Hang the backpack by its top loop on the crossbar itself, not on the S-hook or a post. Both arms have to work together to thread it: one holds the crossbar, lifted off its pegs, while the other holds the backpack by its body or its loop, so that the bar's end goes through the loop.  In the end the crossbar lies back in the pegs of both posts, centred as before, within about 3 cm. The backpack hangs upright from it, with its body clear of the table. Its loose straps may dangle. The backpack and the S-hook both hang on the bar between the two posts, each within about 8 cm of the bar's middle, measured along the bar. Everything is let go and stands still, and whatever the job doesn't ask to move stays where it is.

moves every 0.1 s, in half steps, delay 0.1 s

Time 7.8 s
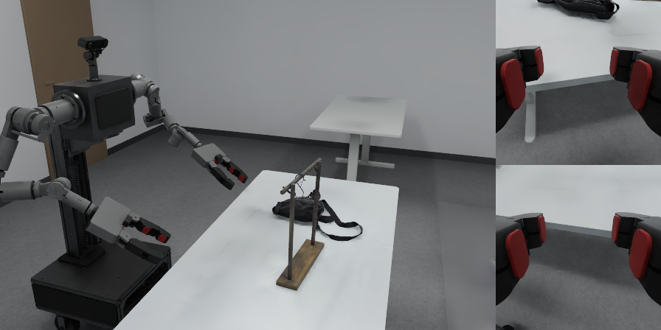C519 R418712624583555505495517402106e257654618 L489712787570551450443497418106e380645901 E500519

R512460534518502490500 L597440449515500512500
R511460532520502491500 L596448441513498519500e646450416
R512460534520502491500e493482481 L592456459513494519500
R512460534518502491500e495484485 L591460476513488519500
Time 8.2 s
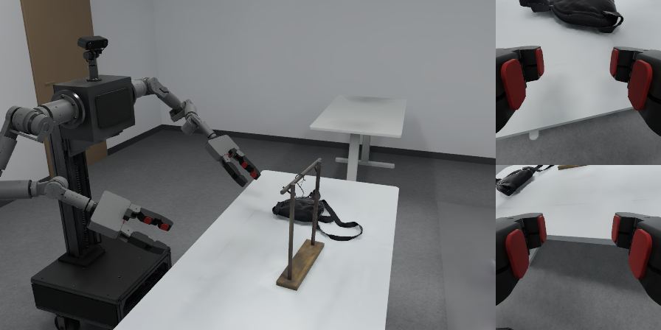C519 R421704631587548511495531405106e255652617 L509702777565563457445500417106e414632890 E500519

R515460535518502491500 L589472513510482517500e566480417
R516464533519502493500 L587476537510478516500e543492425
R520464533519504495500 L577490566510470516500
R523466534520504497500 L566490578507466514500
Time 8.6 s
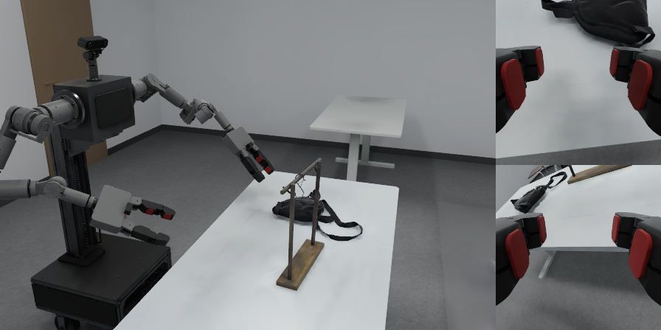C519 R423697638590542515494543410106e255652617 L528699785562574474459503409106e427628875 E500519

R524466536522504496500 L552488592504460511500e517498453
R524468536522504496500 L536490600503454509500e512508455
R526468535520504497500 L515494605502450506500
R525466534520504497500e523518511 L501494614499446504500
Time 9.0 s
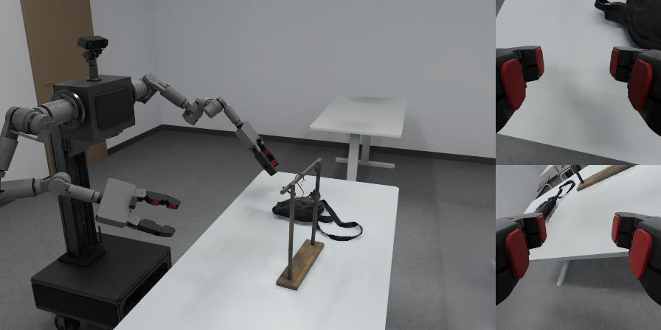C519 R428691645591537518493557418106e258657621 L536697806561579496491503400106e431626866 E500519

R526466535521504499500e524518513 L497494620499444504500
R526466535518504498500 L495492621499444504500
R526464535520504497500 L486492614499444504500
R523468534520504497500 L480494609499444504500
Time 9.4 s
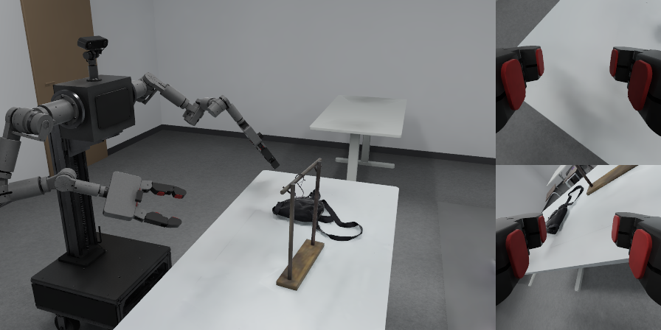C519 R433684652592533521492568427106e263662626 L534696831555581521531503405106e433626860 E500519

R525468534520504497500 L460494597499444503500e505502462
R525466535520504497500 L444494588501444502500e502508463
R525466535520502497500 L422498573501446502500
R525466535521502499500e528518530 L407498565500446500500
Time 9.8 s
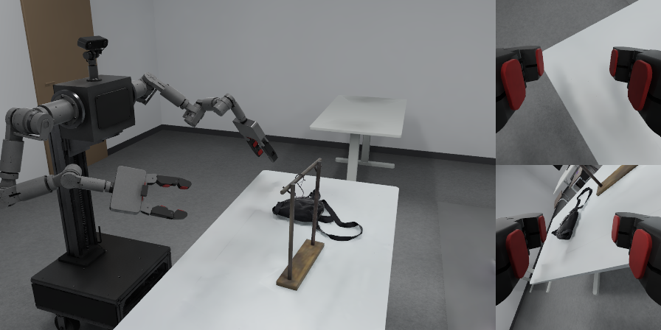C519 R438677660593528523492578438106e268666633 L523696850541582541567503426106e434626854 E500519

R525466535521504499500 L399500562500444500500
R524466536520504497500 L395500561500444500500
R524466536520504497500 L394498561500446500500
R525466535520504497500 L396498561500446500500
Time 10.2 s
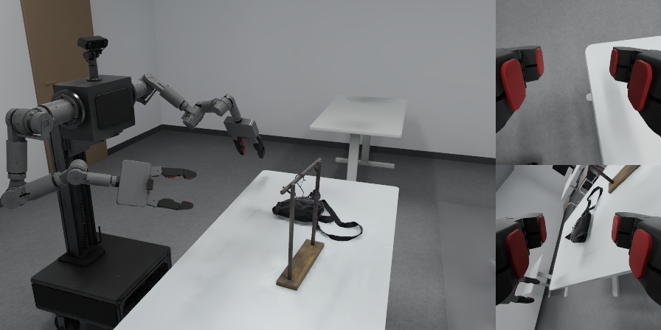C519 R443670667594522524492587451106e274670642 L502695864522582553591503458106e433629850 E500519

R525466535522504496500 L396498561500444500500e492516488
R525468534520504497500 L394500559501444502500e491516493
R514482521513502500500 L438500535501468502500
R505492507 L483500511500492500500
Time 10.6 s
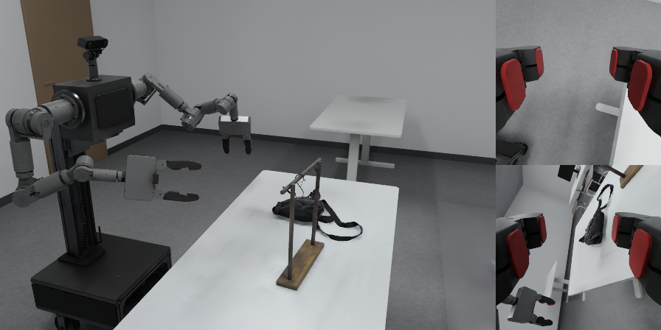C519 R448663674595517525493593463106e278672650 L482695875501582558600503493106e431631849 E500519

L500500500
hold
B505499499
B510498497
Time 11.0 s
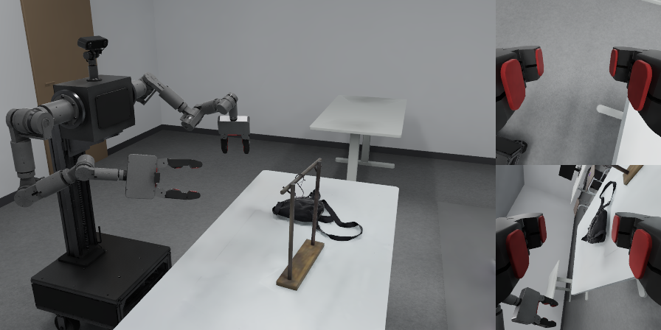C519 R448664675595517525493593464106e279672650 L482695875502582557600503492106e431632849 E500519

B515497495
B518497494
B520496493
B520496492
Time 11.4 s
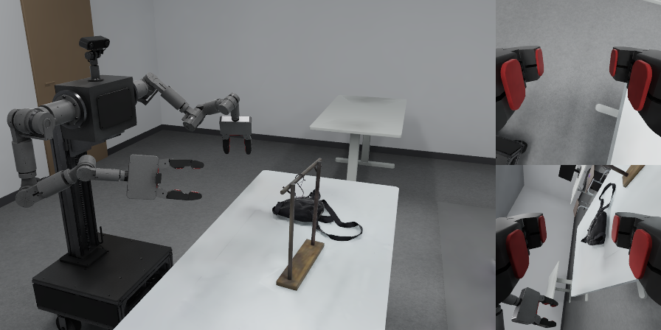C519 R451664672595517525492593464106e281672649 L487695872503582557600503491106e435632847 E500519

B520496492
B520495492
B519495492
B519495492
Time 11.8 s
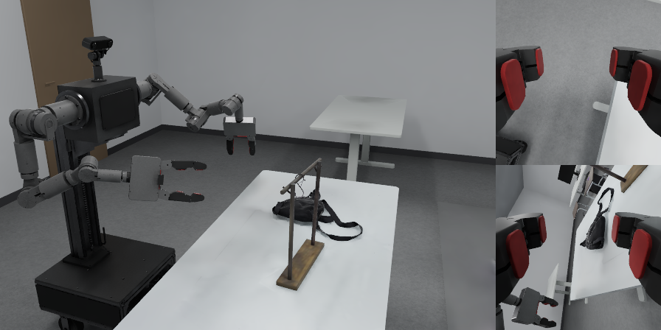C519 R454664668596517523492593464106e284672647 L493695867504582557599503490106e440632843 E500519

B519496492
B520496492
B520496492
B520496492
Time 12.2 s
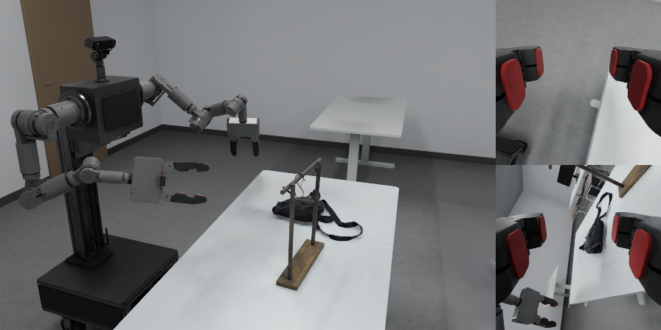C519 R457664663596517522491593464106e287672645 L499695861504582557599503488106e447632838 E500519

B520495492
B520495492
B520495492
B520495492
